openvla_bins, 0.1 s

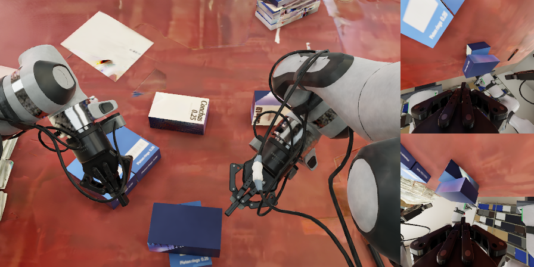R 62 160 836, -66 75 -1, 75 66 -11, 0. L -165 143 865, 46 86 19, 88 -43 -21, 0. Camera 953, 0 -58 -82

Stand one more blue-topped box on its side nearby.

129 131 129 125 127 128 0 129 130 128 125 127 127 0
